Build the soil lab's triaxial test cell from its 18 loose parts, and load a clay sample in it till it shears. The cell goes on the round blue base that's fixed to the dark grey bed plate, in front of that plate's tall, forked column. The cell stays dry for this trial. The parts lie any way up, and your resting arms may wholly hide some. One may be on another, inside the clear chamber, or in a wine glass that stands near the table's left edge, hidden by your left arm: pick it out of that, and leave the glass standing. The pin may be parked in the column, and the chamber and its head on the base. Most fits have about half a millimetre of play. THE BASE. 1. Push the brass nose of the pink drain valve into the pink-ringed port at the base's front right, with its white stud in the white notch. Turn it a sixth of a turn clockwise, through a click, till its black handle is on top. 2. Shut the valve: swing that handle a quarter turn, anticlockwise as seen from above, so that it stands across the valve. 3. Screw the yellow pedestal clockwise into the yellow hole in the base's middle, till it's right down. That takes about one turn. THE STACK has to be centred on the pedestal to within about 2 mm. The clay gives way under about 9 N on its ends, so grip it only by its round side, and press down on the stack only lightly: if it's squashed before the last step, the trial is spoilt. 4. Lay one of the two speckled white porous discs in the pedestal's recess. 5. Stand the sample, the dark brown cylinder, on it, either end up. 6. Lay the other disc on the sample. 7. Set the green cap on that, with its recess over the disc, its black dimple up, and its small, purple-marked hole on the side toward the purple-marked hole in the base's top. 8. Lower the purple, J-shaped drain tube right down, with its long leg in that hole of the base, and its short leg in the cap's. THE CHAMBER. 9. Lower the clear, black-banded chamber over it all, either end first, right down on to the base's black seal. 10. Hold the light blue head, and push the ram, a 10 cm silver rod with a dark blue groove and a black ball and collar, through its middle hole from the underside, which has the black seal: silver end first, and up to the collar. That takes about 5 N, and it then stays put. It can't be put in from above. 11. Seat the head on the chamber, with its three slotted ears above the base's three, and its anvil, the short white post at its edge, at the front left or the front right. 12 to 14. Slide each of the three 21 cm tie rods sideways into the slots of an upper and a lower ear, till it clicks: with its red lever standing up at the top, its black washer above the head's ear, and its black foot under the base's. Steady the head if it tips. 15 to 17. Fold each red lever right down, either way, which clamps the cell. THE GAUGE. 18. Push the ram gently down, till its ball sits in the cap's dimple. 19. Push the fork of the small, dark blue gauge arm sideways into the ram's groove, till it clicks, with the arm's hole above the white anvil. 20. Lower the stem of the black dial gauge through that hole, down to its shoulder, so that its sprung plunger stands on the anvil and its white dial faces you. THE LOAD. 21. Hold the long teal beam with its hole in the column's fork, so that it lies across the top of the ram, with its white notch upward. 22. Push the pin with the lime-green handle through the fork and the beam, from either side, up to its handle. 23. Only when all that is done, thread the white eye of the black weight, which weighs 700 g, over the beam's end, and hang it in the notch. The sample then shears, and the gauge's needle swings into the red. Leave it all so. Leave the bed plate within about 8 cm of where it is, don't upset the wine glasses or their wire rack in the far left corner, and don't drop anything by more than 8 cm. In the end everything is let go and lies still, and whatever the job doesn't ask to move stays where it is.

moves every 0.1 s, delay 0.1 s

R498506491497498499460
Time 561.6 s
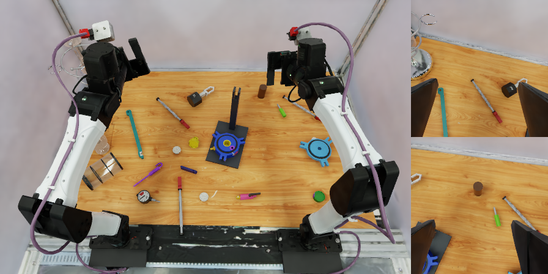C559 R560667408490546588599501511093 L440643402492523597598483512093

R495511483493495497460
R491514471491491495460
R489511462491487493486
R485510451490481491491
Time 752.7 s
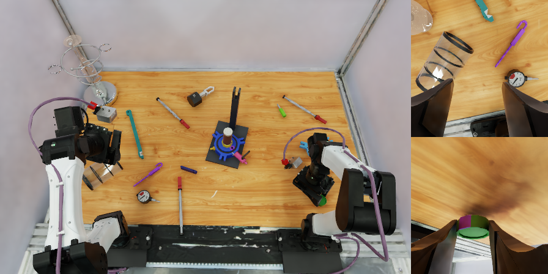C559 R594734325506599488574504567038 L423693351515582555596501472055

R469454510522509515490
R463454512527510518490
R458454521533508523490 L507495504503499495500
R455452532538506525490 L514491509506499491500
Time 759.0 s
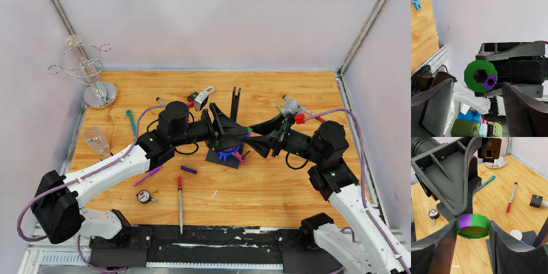C559 R526661348411496545544510589038 L526664350594517529518402499055

L508498504
L503498502
L501497501
L500497501
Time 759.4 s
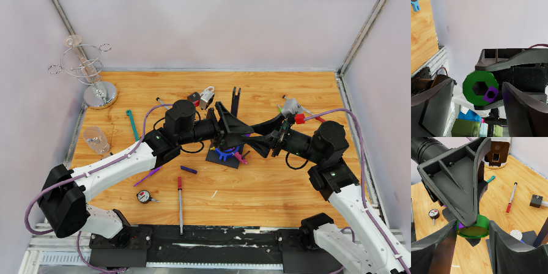C559 R526661348411496545544510589038 L528664351594517529518402499055

L500498501
L500498501
hold
hold
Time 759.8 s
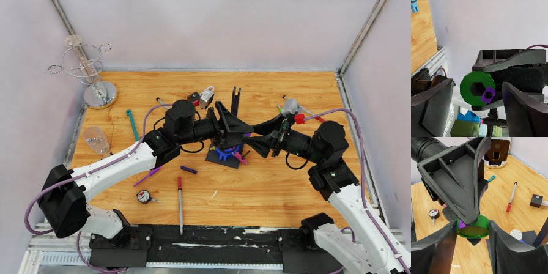C559 R526661348411496545544510589038 L528663351594516530517401499055

hold
hold
hold
L500501500500500500460
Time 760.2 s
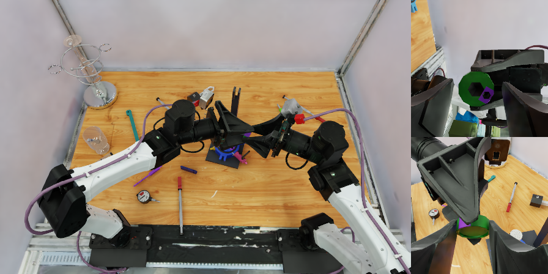C559 R526662348411496545544510589038 L528663351594516530516401500055

L500501500500500500460
L500501500500500500460
L500499499500500500463
L500499499500500500463
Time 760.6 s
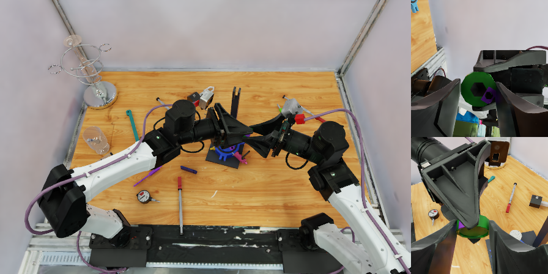C559 R526661348411496545544509589038 L528664351594516530517401500037

L500499499500500500463
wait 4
R500501500500500500532
R500501500500500500532
R500501500500500500531
hold
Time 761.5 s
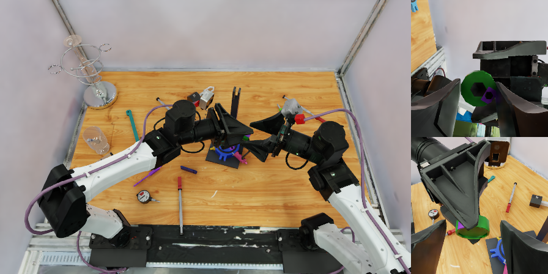C559 R526662348411496545544510589069 L528664351594516530517401501037

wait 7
R502504494498498499500
R504509489495495499500
R512510484494495499500
R518509481494495499500
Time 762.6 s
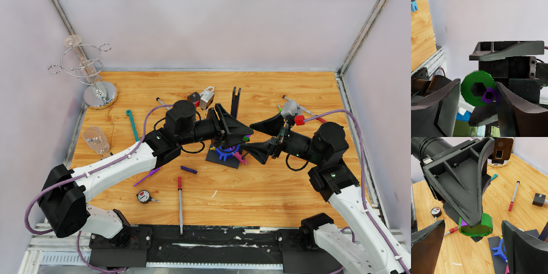C559 R527663346409497542542511590069 L528664351594516530517401501037

R528509481493499498500
R532510480493501498500
R537517487488509496500 L497510504501497506490
R539523495484517495500 L495520508501494511490
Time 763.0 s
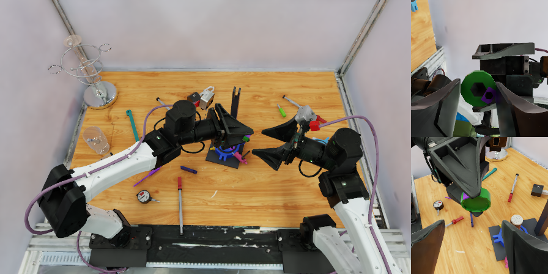C559 R537663342412499548547513587069 L528664351594517530517401501037

R537528497480520492500 L491526512505491518490
R535528499478522490500 L488528515508490524490
R534525497478524486500 L485528518512489530490
R535525496478525483500 L483529519515489536490
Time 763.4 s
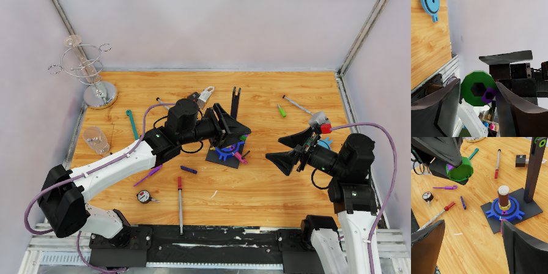C559 R547670341424515563565524572069 L526668355587529539533405498037

R538528497476526479500 L481534521517491541490
R541531498474527477500 L479541523516492546490
R541532500472527475500 L479549525515494550490
R540532499472526474500 L478552525513495552490
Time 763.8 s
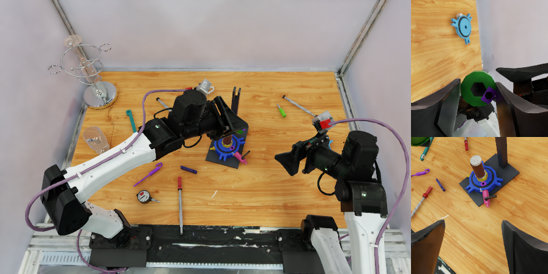C559 R556677341445542572584525549069 L523668361571545553560422486037

R540529500474523472500 L477551524513497552490
R541525502476521471500 L476547523512499552490
R538522505479517472500 L477545524511501551490
R534519506482512474500 L478543525510502550490
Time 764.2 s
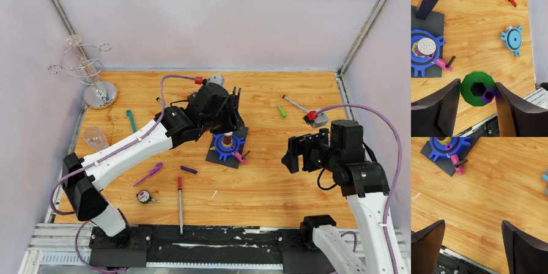C559 R564686342471571563595512530069 L521676369548562562586455478037

R527512514491508481500 L481544527509503545490
R522504523500506488500 L484544528509504542490
R516501517502504494500 L491542531509503530490
R511501509502502497500 L499538534509502520490
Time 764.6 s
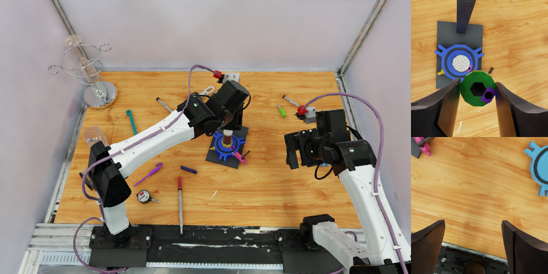C559 R569692345484582555597503525069 L519685377528569567595488473037

R509501504 L502537526505502511490
R506501503 L505537519502502505490
R504500503 L495539510498500506490
R504500503 L485543504495499509490
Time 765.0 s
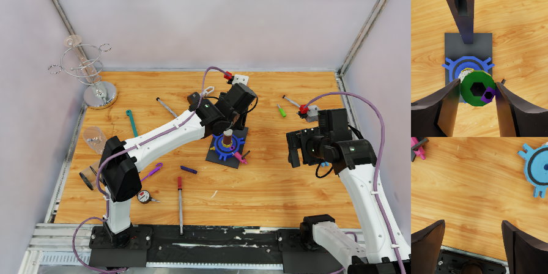C559 R570692345485582556597502523069 L522691381526567570595494469037

R504500503 L485537502495499509490
R504500503 L488531501496499507490
R504500503 L492526502497499506490
R503500503 L492524502497499506490
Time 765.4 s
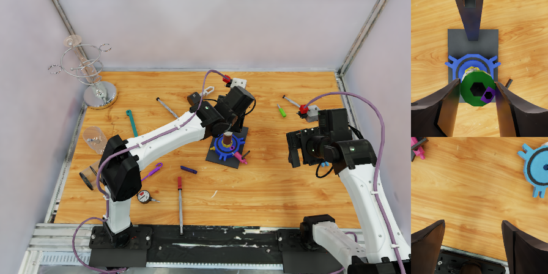C559 R571692346485582555597502523069 L520694381524569568595496470037

R502500502 L493523502497499505490
L493522502497500505490
L493521502497500505490
L495516502498500504490
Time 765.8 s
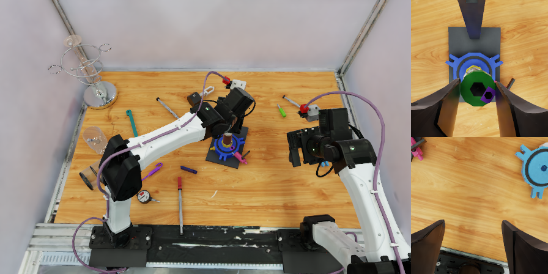C559 R571692346486582556597501524069 L519698381522571567596498471037

L498508501
hold
L501497500
L501497499
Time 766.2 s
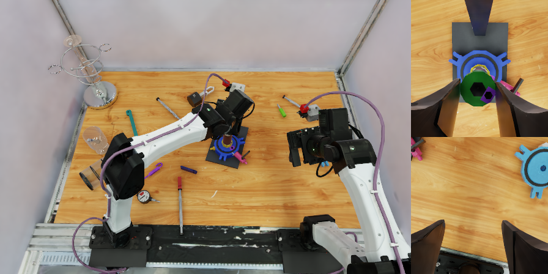C559 R571693346486582556597501523069 L518701382520572567596500471037

L500497499
L500497499
L500498499
L500498499
L500498499
L500498499
L500497499
L500497499
L500497499
L500498499
L500498500
L500497500
L500497500
L501497500
L503501500
L506505501502500498490
L505509500
L504513500
L501511499500500500490
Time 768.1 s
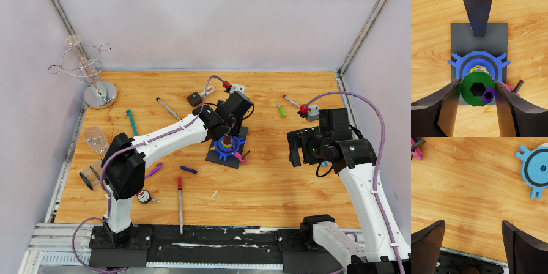C559 R571692346486582556597501523069 L518704382520572567596500471037

L501508500
L501506500
L501507499
L502504499
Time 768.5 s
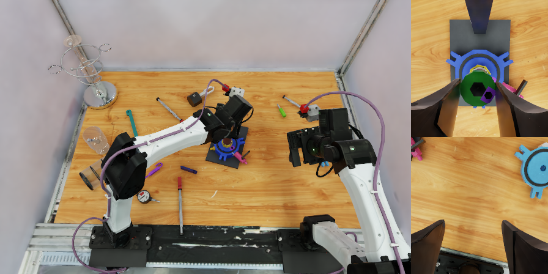C559 R571692346486582556597501523069 L517707381520572566596501471037

L503502500
L503500500
L502501499
L502501499
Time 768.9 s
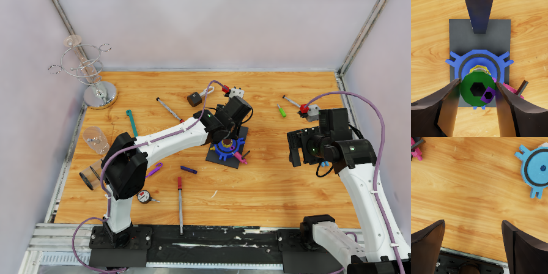C559 R571692346486582556597501523069 L518707382520572567596500471037

hold
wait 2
L501501499
L500503500
L500503500
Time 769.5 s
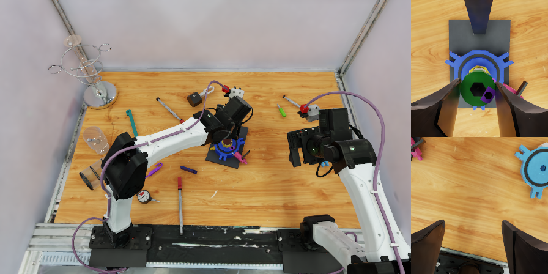C559 R571692346486582556597501523069 L518707382521571567596500471037

L500503500499500501490
hold
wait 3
L500501500500500501532
L501501500500500501532
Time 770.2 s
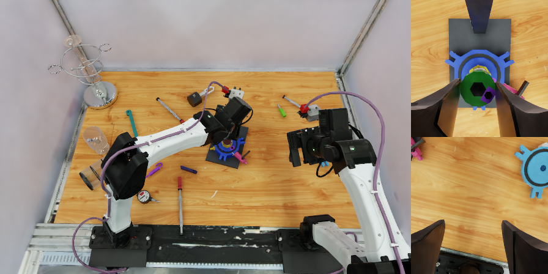C559 R571692346486582556597501523069 L518708382520572567596500471037

L500501500500500501531
hold
hold
hold
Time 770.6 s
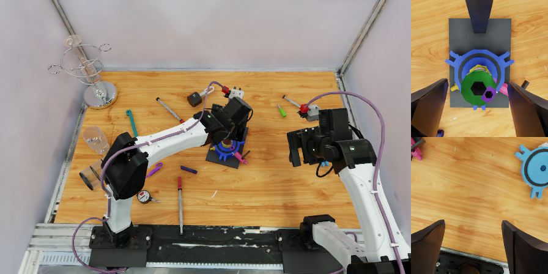C559 R571692346486582556597501523069 L518708382520572567596500471068

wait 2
L500502500
L500502500
L500502500
L500502500
L500502500
hold
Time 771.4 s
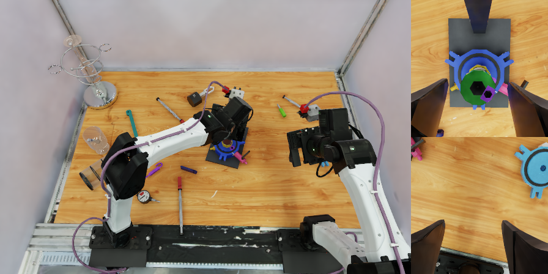C559 R571692346486582556597501523069 L518708381520572567596500470068

hold
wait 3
L494500495499499502500
L488500490498498504500
L485494481497499504500
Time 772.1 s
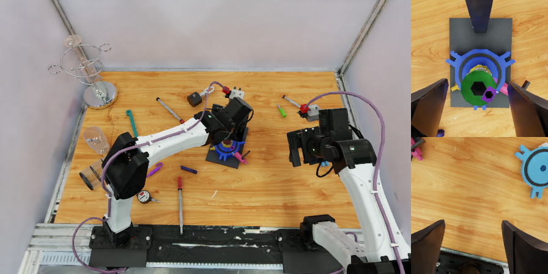C559 R571692346486582556597501523069 L517709381519572566596502471068

L484486474497501503500
L475482467495504504500
L465479463493507505500
L450488463490510510500
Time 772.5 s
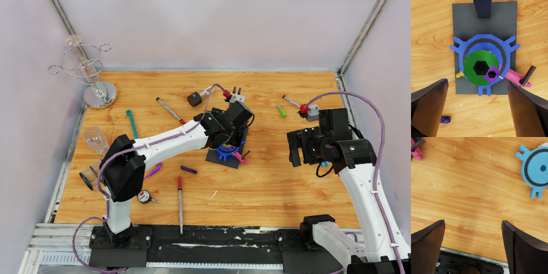C559 R571692346486582556597501523069 L513706374516575564594507468068

L441499463486513515500
L437511465482516518500
L434518470479517520500
L435519473478519518500
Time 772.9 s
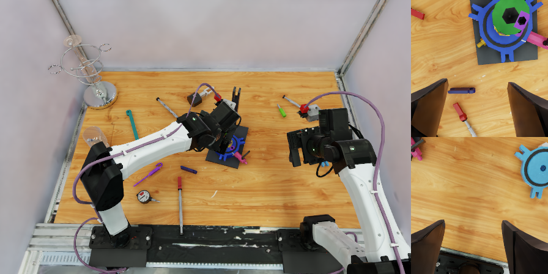C559 R571692346486582556597501523069 L498705366512584553588516455068

L438519473477520516500
L441519472476521512500
L443519473476522509500
L445521477478522504500
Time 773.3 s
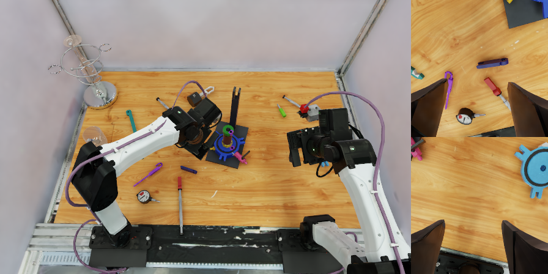C559 R571692346486582556597501523069 L481711362505594534577518439068

L448522481480521500500
L451524487485519495500
L454526493490517493500
L457528491493513492500
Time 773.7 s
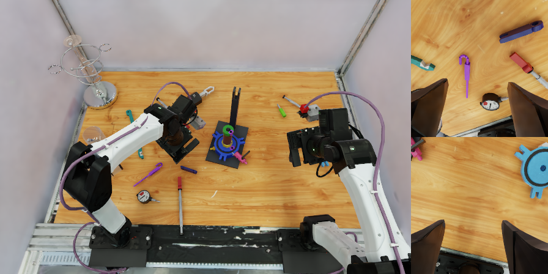C559 R571692346486582556597501523069 L464718360506598517567509426068

L460528491496510493500
L467525489498506494500
L472523488500503496500
L480517484498501498500
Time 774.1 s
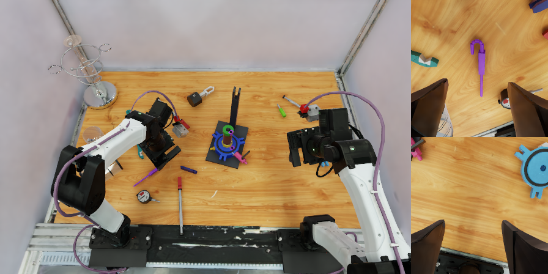C559 R571692346486582556597501523069 L451727358507599512563505423068

L485513479496499499500
L491507482496498498500
L494504486497498497500
L496501490498498497500
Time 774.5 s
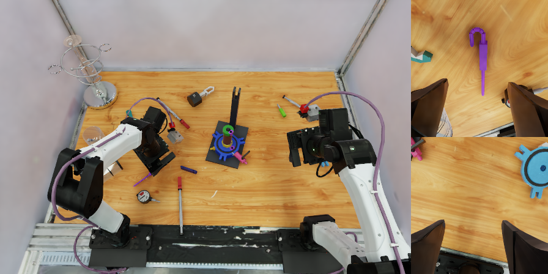C559 R571692346486582556597501523069 L447730355506599510563504422068

L498501491498498497500
L498501490498499497500
L498501490498499497500
L499501491498499497500
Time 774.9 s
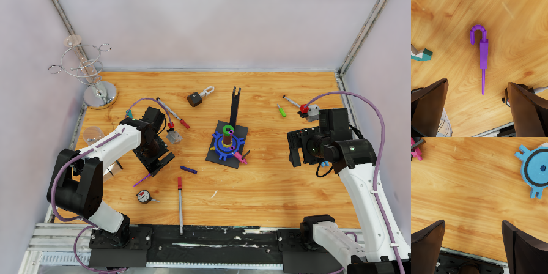C559 R571692346486582556597501523069 L447730354506599510564504423068

L500501494498499497500
L502501496
L501501496
L500501497
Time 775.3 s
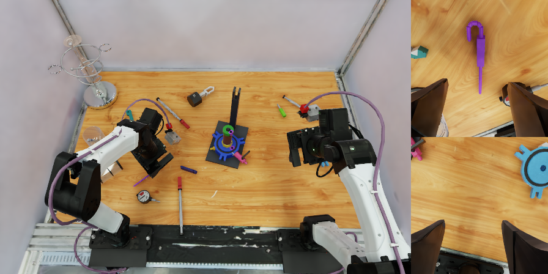C559 R571692346486582556597501523069 L447730353509599509564501423068

L500501497
hold
hold
hold
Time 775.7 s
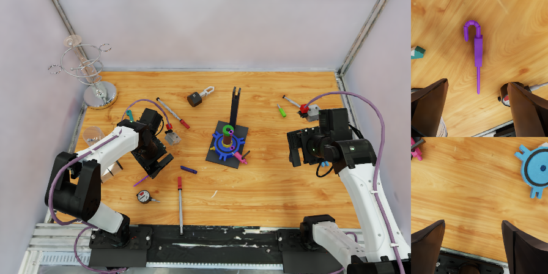C559 R571692346486582556597501523069 L447730353509599508564501423068

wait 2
L500500501500500501463
L500500501501500501463
L500500501501500501473
hold
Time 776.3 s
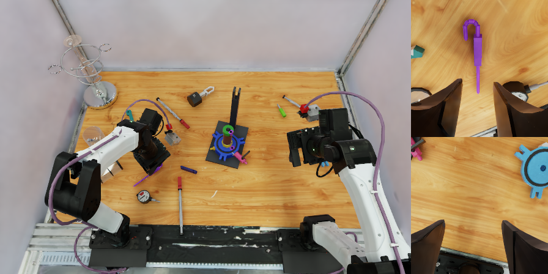C559 R571692346486582556597501523069 L447730353509599508564501423032

hold
hold
hold
L503508507503500499500
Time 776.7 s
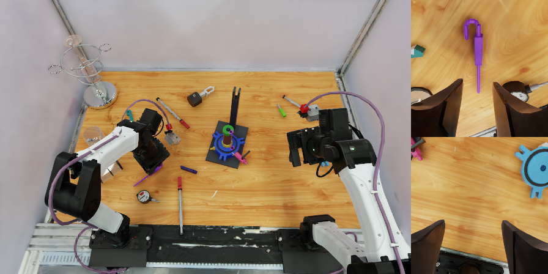C559 R571692346486582556597501523069 L446730353508599508564501423032

L507516514505500498500
L508523513504500498500
L508527512503501498500
L505526504500501500500
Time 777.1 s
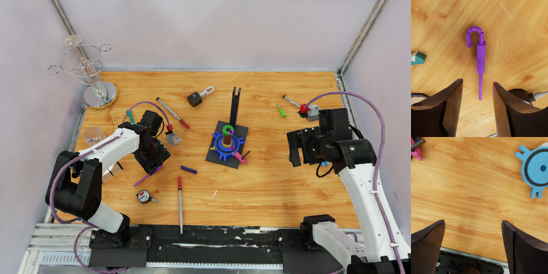C559 R571692346486582556597501523069 L447734354509599511564503423032

L503523498497501501500
L503515499
L503509501
L502506502
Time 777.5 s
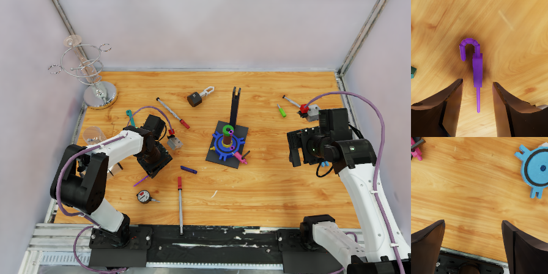C559 R571692346486582556597501523069 L447739353508599509564502423032

L502505502
L502505502
L502505501
L502504501
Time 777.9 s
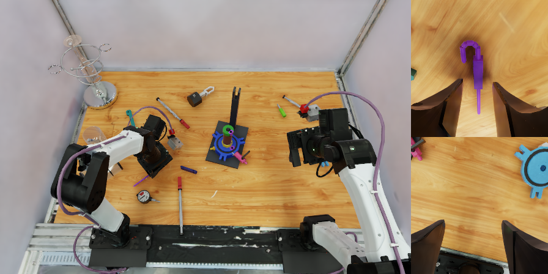C559 R571692346486582556597501523069 L448740353508599509563501423032

L502502501
hold
hold
hold
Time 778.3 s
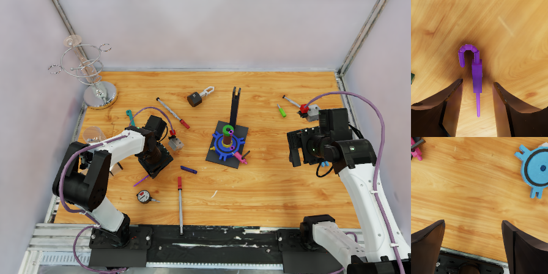C559 R571692346486582556597501523069 L448740354508599508563501423032

L500500501500499499468
L500499501500499499468
L500500500500499499478
L500500500500500499492
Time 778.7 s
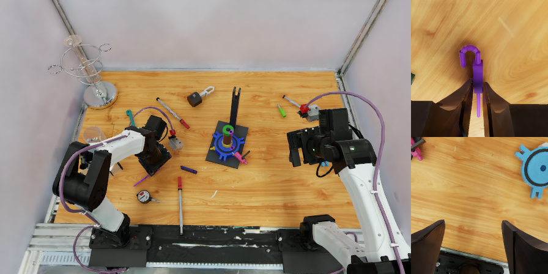C559 R571692346486582556597501523069 L448740354508599508563501423009

L501499500500500499492
L501500500500500500491
L501499500
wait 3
R500500500500500500460 L498496493497500501491
R500499500500500500460 L495493486494500502491
R500499500500500500464 L497483486494500501491
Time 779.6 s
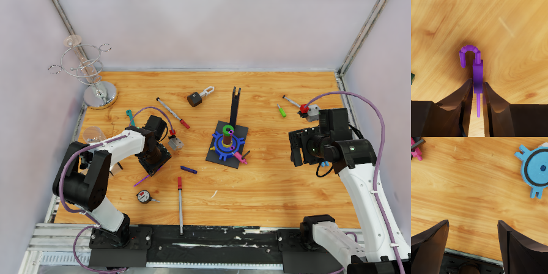C559 R571692346486582556597501523031 L448740353508599507564501423009

R500500500500500500491 L501473488496501500491
R500500500500500500495 L511460499504503496491
L520451508511504492491
L535445520522508487491
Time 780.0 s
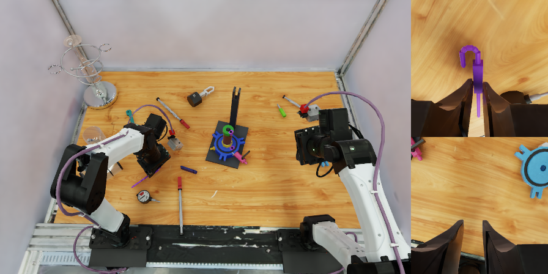C559 R571692346486582556597501523023 L449733352509599507562500422009

L545443529529510484491
L550445528530512483491
L552445528531513482491
L552445527530514481491
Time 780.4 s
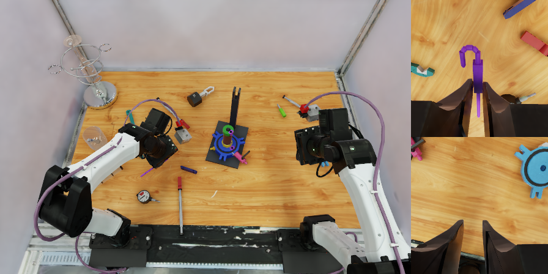C559 R571692346486582556597501523023 L462719357525593529553512416009

L553444525530514480491
R493497500500498504500 L554443524530515479491
R487494500501497508500 L555442522530515479491
R478486504502494512500 L555442521529515479491
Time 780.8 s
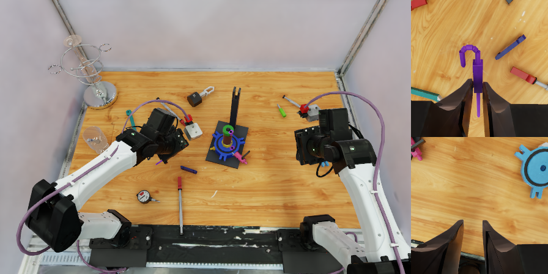C559 R571692346485582556597501524023 L476707361544578544545523414009

R470477507504492516500 L554443520529515478491
R461464514507490520500 L553443519528515478491
R455454519509488523500 L553443517528515478491
R449449521508486526500 L552445515526513479491
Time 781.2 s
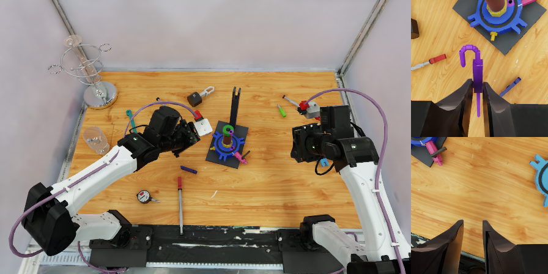C559 R564687348471577557595514529023 L491695365563559551539532414009

R445447522508484527500 L552447514524512480491
R442447522507483526500 L547453517520507484491
R441446521506483525500 L542459521517503487491
R440448522505484523500 L535467518511501493491
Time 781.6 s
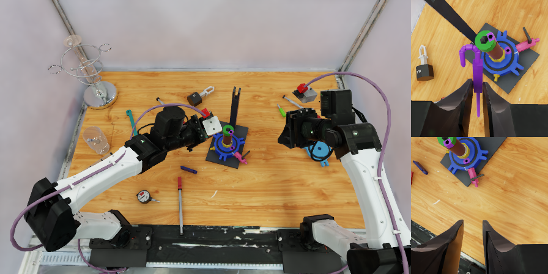C559 R551675355449566555586532541023 L504688367575544551535539415009

R440450523504485521500 L529469515508499496491
R445458527504491516500 L524467511507500496491
R450465530505496511500 L521468508507502495491
R457475527505498507500 L513476507506501496491
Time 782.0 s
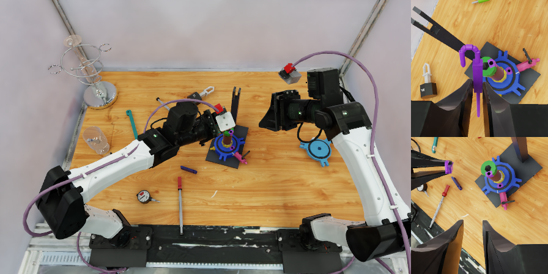C559 R536666362435558549576543549023 L512682369577540550534541416009

R463481525505500505500 L508481506506500496491
R472489514503498503500 L505484504505500497491
R479495505501497502500 L505484504505500497491
R486494501501497502500 L504484504505500497491
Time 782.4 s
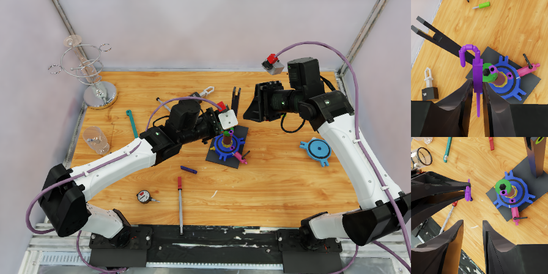C559 R527665366433557547574545550023 L513682369577539550534541416009

R490491501502498502500 L504484504505500497491
R493490503503498502500 L504484504505500497491
R493490503503498502500 L503486504504500497491
R493490503503498502500 L502489504504500498491
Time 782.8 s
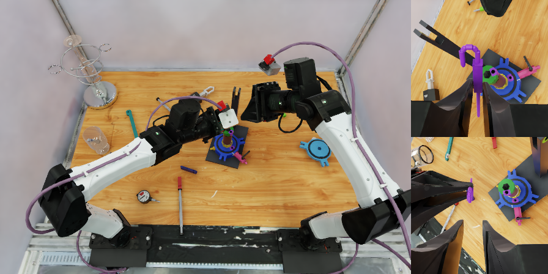C559 R527665366433558546573545551023 L514679370578537551535542416009

R493490502503498502500 L501494503503500499491
R494491502502498502500 L500498502
R495494501
R497497501
